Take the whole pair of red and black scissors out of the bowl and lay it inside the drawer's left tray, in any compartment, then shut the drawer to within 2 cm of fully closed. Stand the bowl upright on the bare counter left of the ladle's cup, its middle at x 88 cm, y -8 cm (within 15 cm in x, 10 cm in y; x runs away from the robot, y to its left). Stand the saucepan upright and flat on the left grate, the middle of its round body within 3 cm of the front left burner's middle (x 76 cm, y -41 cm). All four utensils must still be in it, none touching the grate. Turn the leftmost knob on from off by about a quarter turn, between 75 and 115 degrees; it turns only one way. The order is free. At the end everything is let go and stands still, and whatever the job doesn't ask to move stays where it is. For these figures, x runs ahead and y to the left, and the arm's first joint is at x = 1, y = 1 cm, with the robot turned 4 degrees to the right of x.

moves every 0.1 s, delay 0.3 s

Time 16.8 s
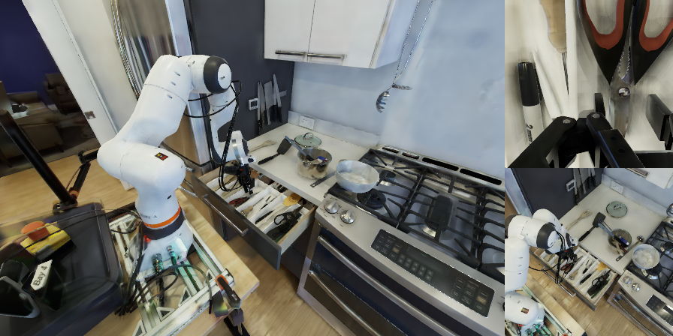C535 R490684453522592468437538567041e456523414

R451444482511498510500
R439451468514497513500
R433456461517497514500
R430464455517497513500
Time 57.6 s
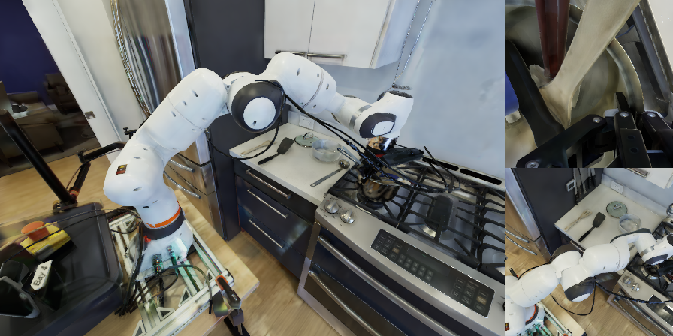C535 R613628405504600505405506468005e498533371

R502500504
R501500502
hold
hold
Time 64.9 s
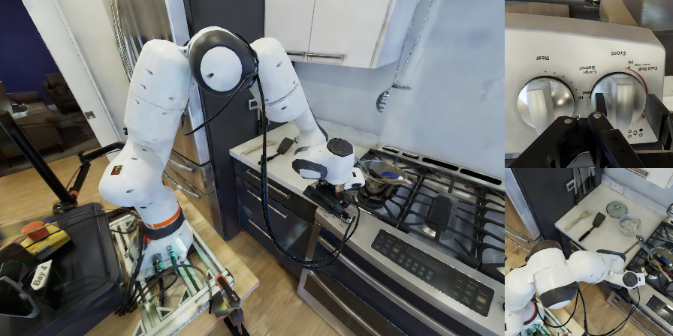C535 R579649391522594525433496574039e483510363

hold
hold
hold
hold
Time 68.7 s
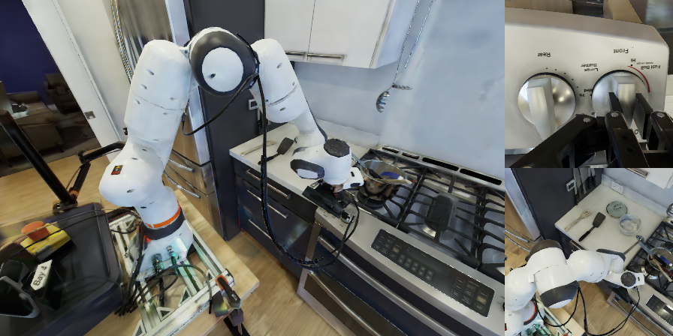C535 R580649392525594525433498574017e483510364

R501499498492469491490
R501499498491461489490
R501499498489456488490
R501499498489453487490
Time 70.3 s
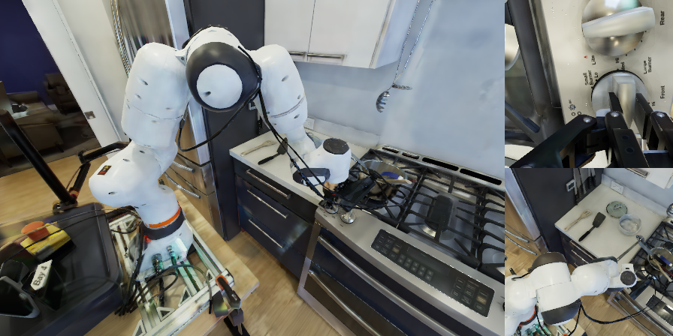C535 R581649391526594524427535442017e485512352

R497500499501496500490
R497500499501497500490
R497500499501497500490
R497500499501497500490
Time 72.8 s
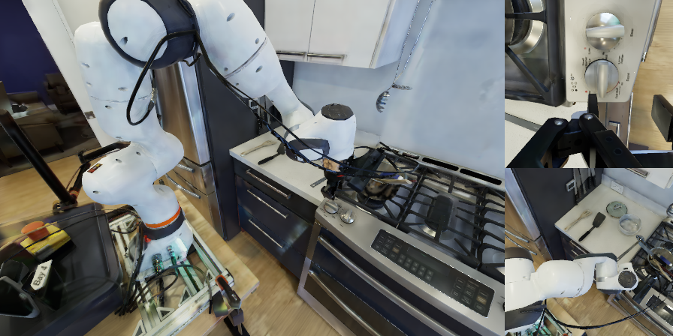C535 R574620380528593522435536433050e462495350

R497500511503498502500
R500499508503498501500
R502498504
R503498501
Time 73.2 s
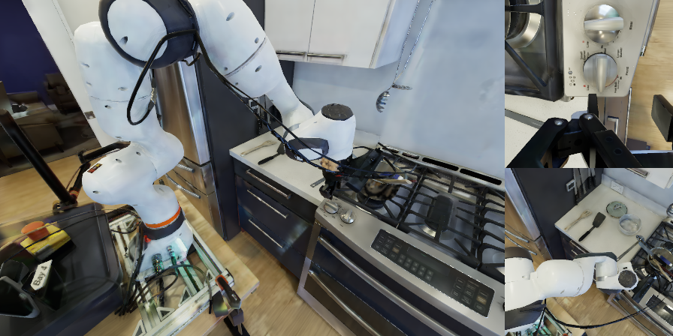C535 R572621382526594524435535433050e462495350

R504499500
R503499500
hold
hold
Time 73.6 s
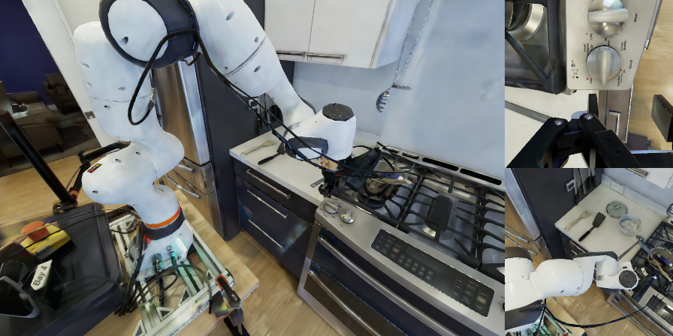C535 R572620383525593526435536433050e462495350

R501502501
R500502500
R500502500
R500502500
R500502500
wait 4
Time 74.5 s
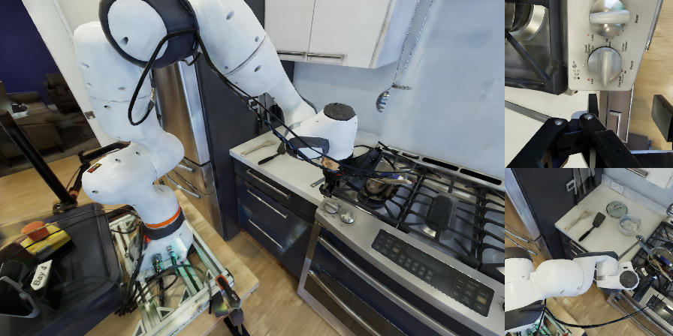C535 R572620383525593526435536433050e462495350

hold
hold
hold
hold
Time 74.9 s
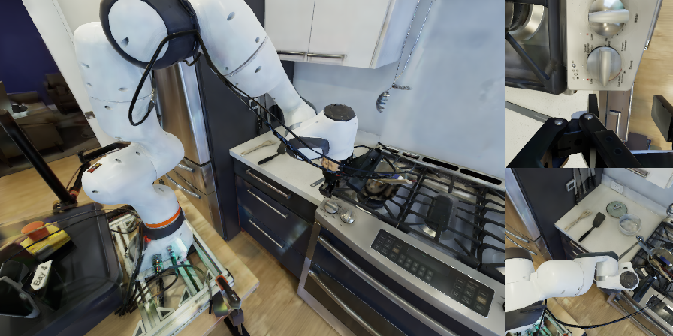C535 R572621383525593526435536433050e462495350

hold
hold
hold
hold
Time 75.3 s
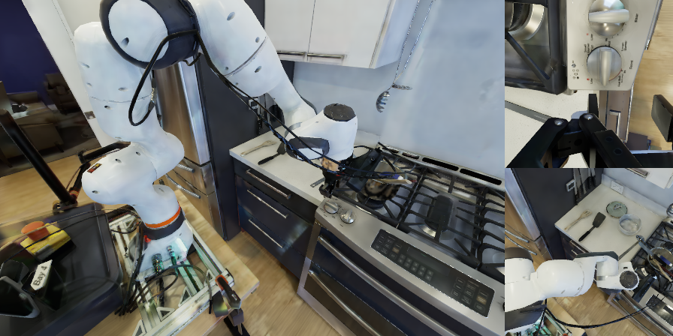C535 R572621383525593526435536433050e462495350

hold
hold
hold
hold
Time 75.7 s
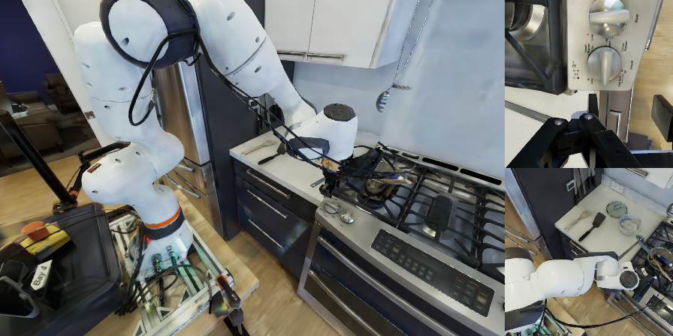C535 R572620383525593526435536433050e462495350

done
